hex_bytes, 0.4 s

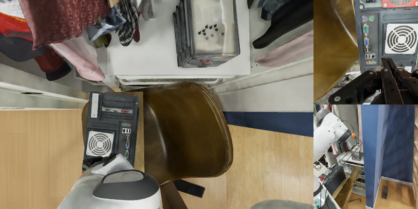R -72 686 -141, 7 99 15, -99 5 14, 5. Camera 731, 8 100 2, 100 -8 0

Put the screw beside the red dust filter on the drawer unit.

4575BB62184A776836FF7
